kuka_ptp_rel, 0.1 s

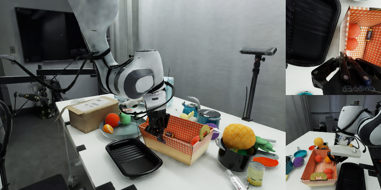R joints 14 12 -4 -142 4 167 85, 525 83 80, 22 5 -98, 96 18 22, 6. Camera 91 -381 421, 59 77 -25, 79 -61 -2

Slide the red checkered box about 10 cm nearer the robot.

PTP_REL {A1 0.14, A2 -0.24, A3 -0.06, A4 -0.39, A5 -0.13, A6 0.15, A7 0.19}
GRIP(0.0)
